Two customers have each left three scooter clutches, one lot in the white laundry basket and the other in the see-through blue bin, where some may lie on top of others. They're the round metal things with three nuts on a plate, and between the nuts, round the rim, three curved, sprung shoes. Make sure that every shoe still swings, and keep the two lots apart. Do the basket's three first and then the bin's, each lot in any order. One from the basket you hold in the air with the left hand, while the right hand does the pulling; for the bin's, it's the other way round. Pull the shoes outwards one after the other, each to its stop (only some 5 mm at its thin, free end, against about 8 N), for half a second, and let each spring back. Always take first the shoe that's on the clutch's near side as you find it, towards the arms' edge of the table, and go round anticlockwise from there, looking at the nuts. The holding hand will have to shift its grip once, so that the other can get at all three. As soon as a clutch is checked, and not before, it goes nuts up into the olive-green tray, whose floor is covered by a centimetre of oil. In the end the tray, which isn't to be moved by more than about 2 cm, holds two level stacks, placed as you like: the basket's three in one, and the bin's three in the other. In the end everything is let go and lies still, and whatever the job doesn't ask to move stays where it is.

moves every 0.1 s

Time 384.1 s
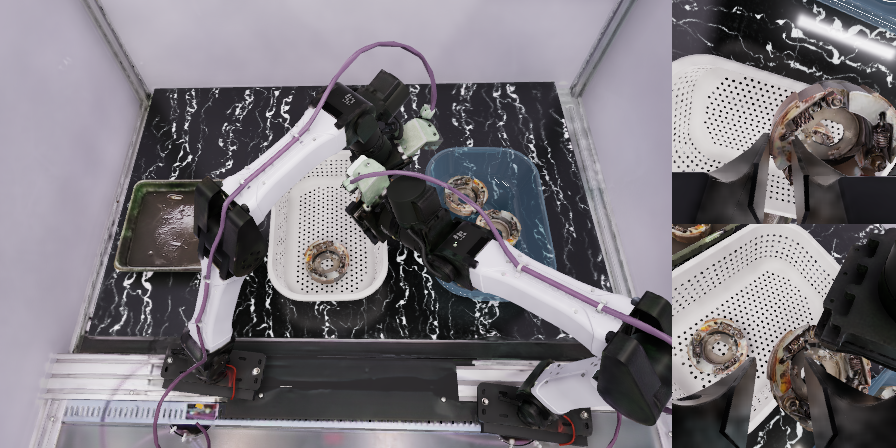C562 R503687366443547567566478572041 L511693381538591515532502405018

R500517504
R501517503
R503514501
R504511499
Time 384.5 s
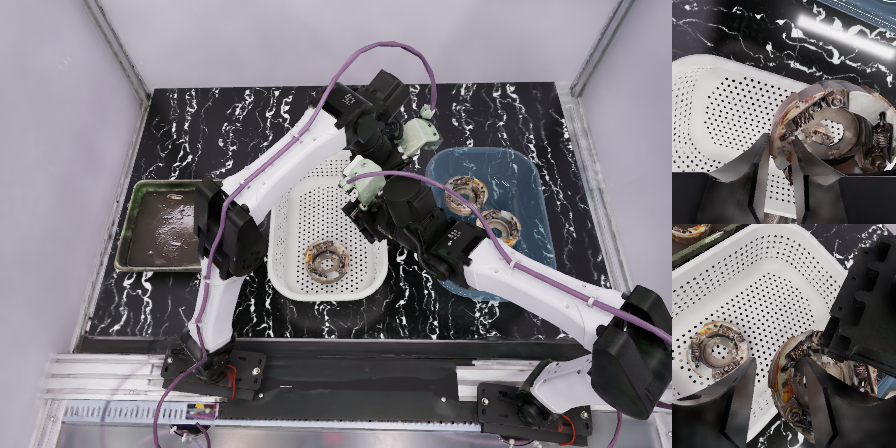C562 R502688368442547567566479572041 L511693381538591515532502405018

R505511499
R505511498
R505512498499499498500
R505512498499499497500
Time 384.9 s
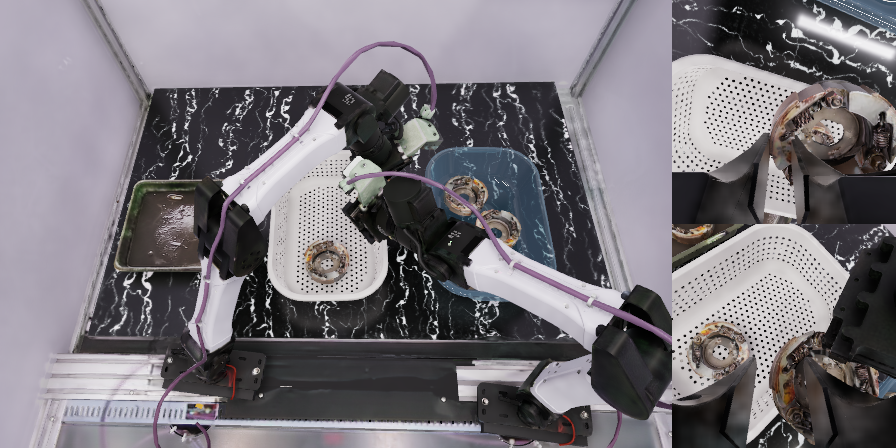C562 R502689367442548566565478573041 L511693381538591515532502405018

R505510498
R503504500
R502502500
R502502499
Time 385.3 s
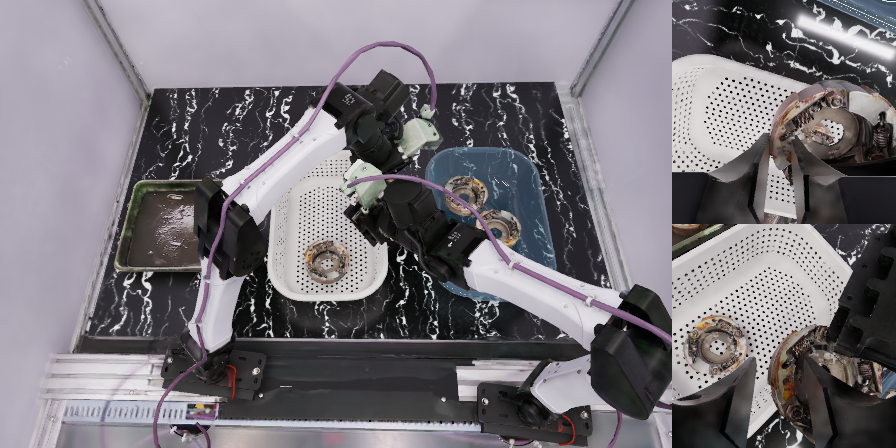C562 R502691367442549566564477573041 L511693381538591515533502405018

R501501499
hold
hold
hold
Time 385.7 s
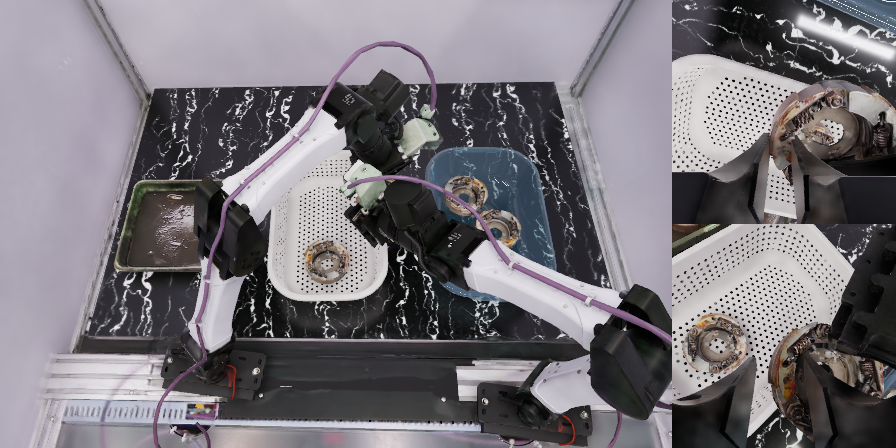C562 R503691367443549565564477573041 L511693381538591515533502406018

R502500500499500500460
R503500501498500500460
R502500500498500500473
R500500499499499500477
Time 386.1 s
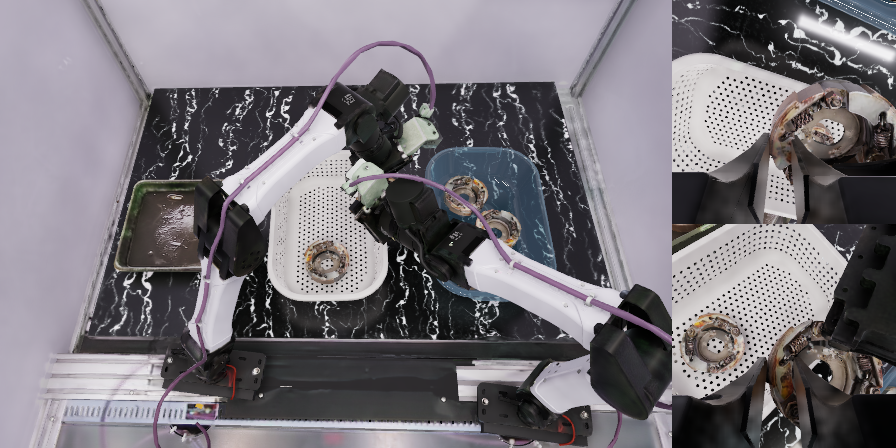C562 R503691368443549566565478573024 L511693382538591516534503406018

R499500497499494499477 L500500498
R498500495499489499477 L500500498
R497500493499483499490 L500499498
R497500491500479498490 L500499498
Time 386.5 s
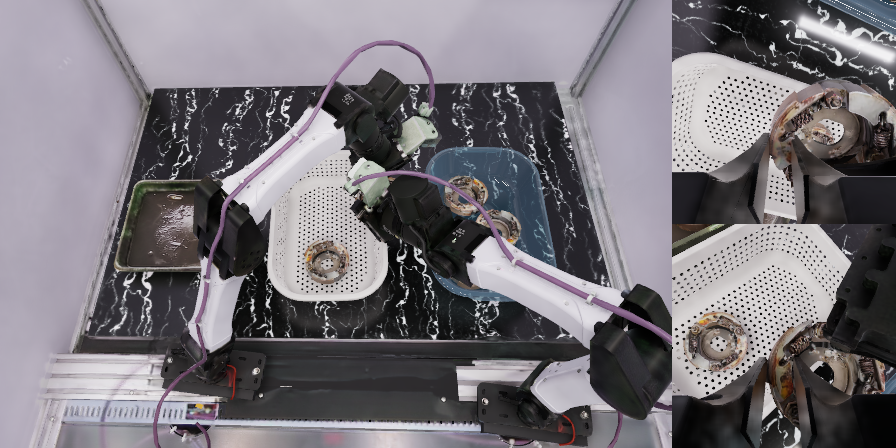C562 R503691368438549561560479577024 L511693382538591517535503406018

R497500490501481498490 L500500497
R497500490501483497490 L500500496
R498500491501488497490 L500500495
R498500492501490497490 L500500496
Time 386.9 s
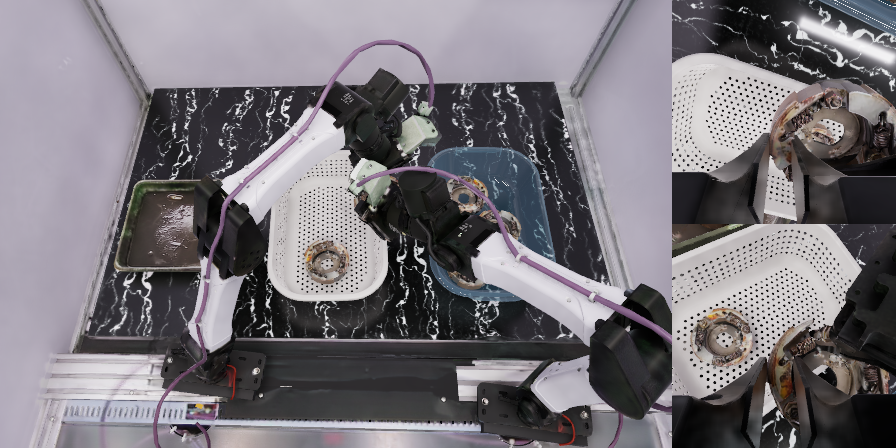C562 R503691367432549555553480583024 L511693382538591517535503406018

R498500492501491497490 L500500495
R498500492502492497490 L500500496
R498500492502492497490 L500500496
R498500492502493497490 L500500496
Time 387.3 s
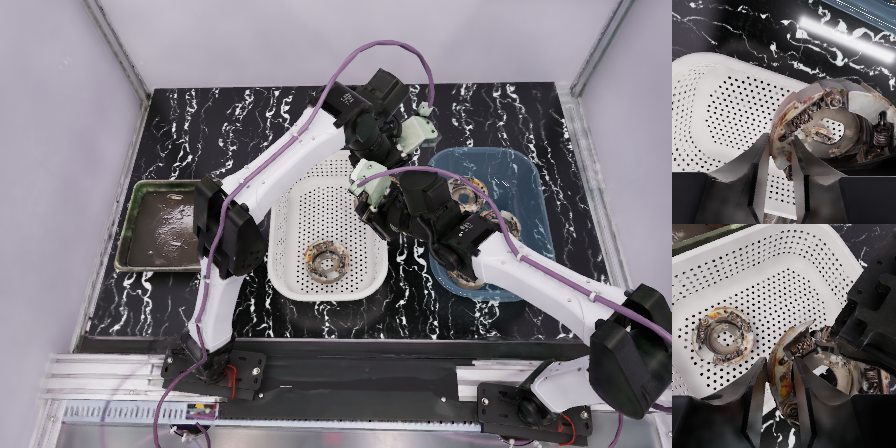C562 R503692367431550553551480584024 L511693382538591517535503406018

R498500493501494497490 L500500496
R498499495501496498490 L501499498
R499498497
R499498499
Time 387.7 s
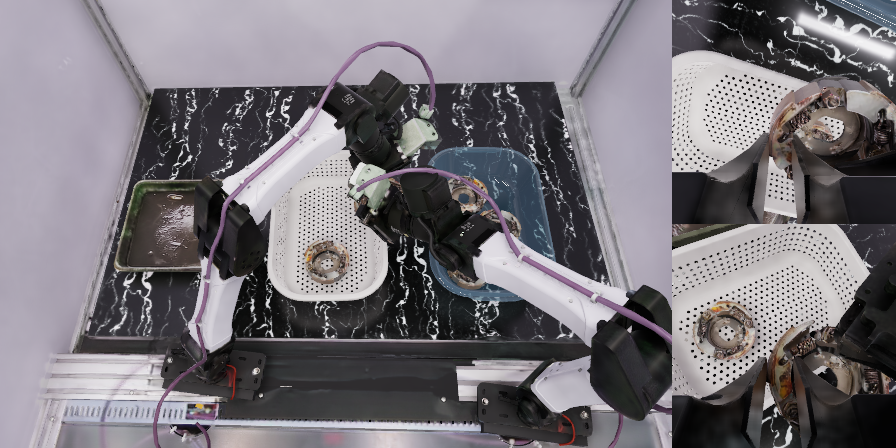C562 R503692366431551551547478585024 L511693381537591516534502406019

R499498499
R499497500
R499497500
R499497500
R499497500
R498497500
R498497500
R498497500
R498497500
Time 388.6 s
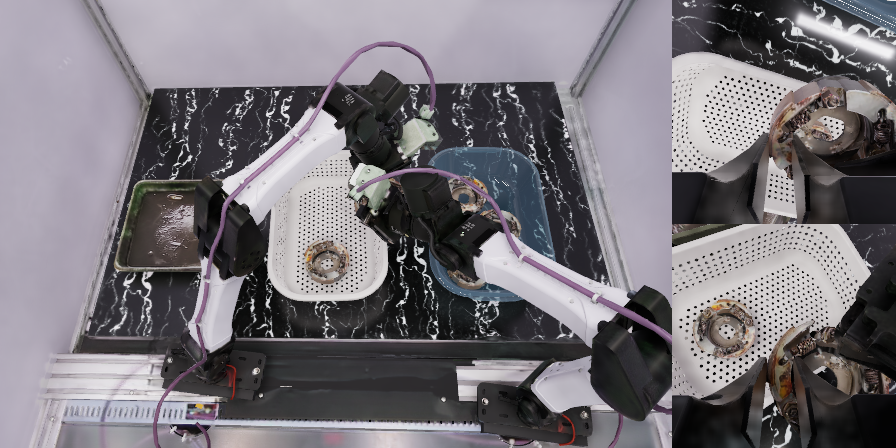C562 R503692366431551551547478586024 L511693381538591515533502406019

R498498500
R498498500
R498498500
R498498501
R498498501
R498498501
R499498503500506501490
R500498505500512501490
R501498507500518502518
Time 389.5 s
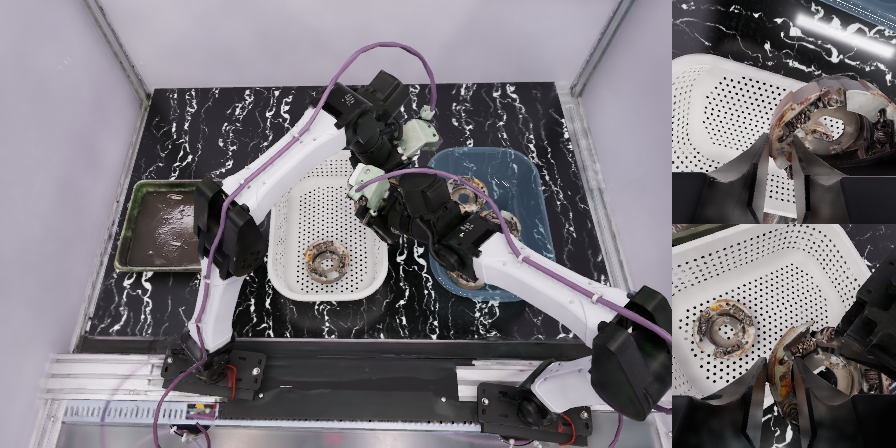C562 R503692366432552553549478584024 L511693381538591514531502405019

R502497509500524502518
R504494508500521502517 L500499503500497500490
R508491508500519503500 L501498504500495499490
R514483503499517504500 L502498505501495499490
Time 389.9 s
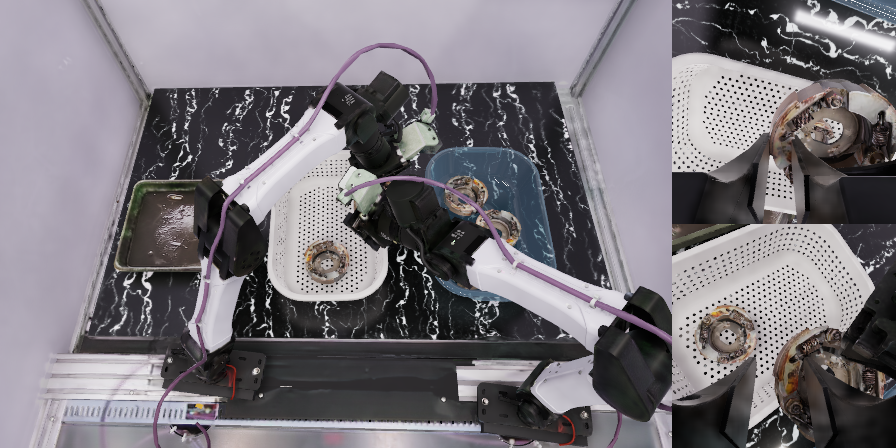C562 R501691364436551558554476581041 L511693380538592513529501404018

R518477495498516504500 L502498505501495499490
R523476493495521508500 L501498505500491499490
R526478496493526511500 L500498505500488500490
R531488503490532513500 L498499506500485500490
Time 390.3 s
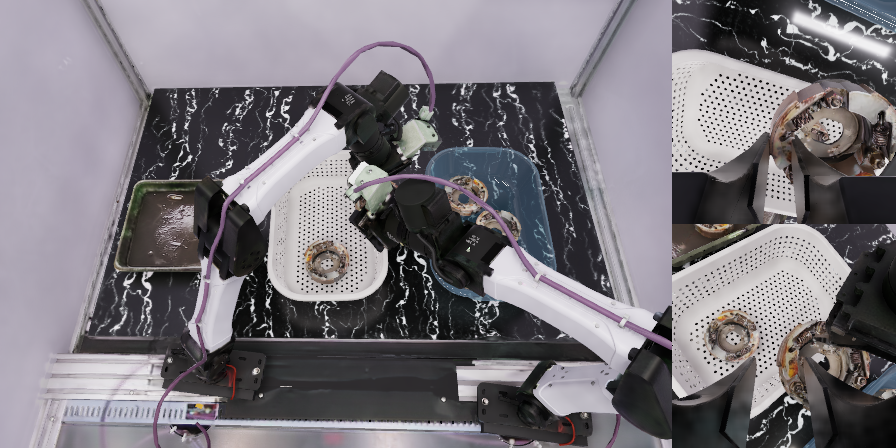C562 R504682360438548562561479576041 L511693380537592514535500406018

R534498508487534514500 L496499506501484501490
R536501512486536514500 L495499507501484501490
R539501514486536515500 L494499506501483502490
R540502518486537515500 L492499505500483502490
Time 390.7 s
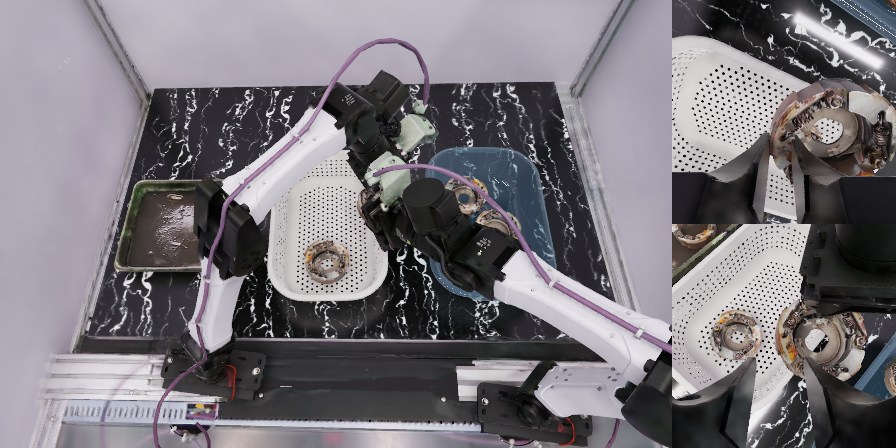C562 R510681360447550568576494564041 L510693381534592518547500412018

R541501522487538515500 L491499505500483502490
R538503525487538515500 L490499505500483502490
R535506526487538514500 L489499505500483503490
R531511526487536513500 L489499504500484503490
